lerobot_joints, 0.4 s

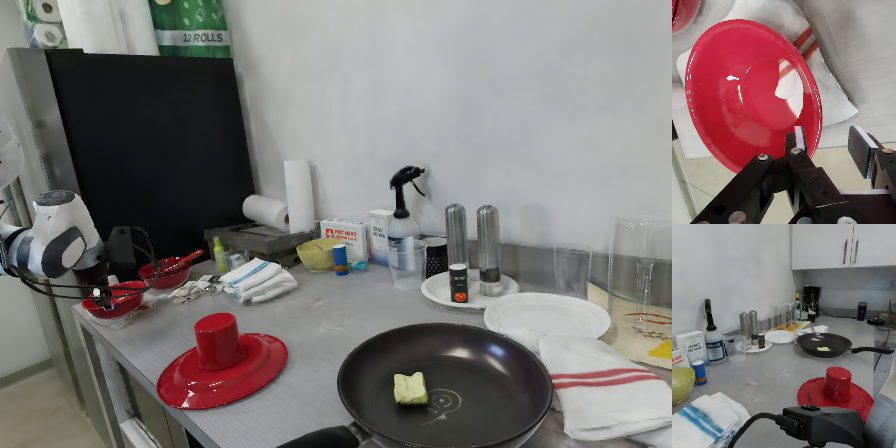R joints 24 25 25 -127 4 179 -119, 429 511 85, 22 47 -85, -28 -81 -52, 36. Camera 206 -624 441, 66 71 -23, 70 -70 -12
{"j1.pos": 23.6, "j2.pos": 24.8, "j3.pos": 25.3, "j4.pos": -127.4, "j5.pos": 3.7, "j6.pos": 178.6, "j7.pos": -119.4, "grip.pos": 42}

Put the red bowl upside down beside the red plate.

{"j1.pos": 27.7, "j2.pos": 29.8, "j3.pos": 21.5, "j4.pos": -122.9, "j5.pos": 3.2, "j6.pos": 179.5, "j7.pos": -119.1, "grip.pos": 42}
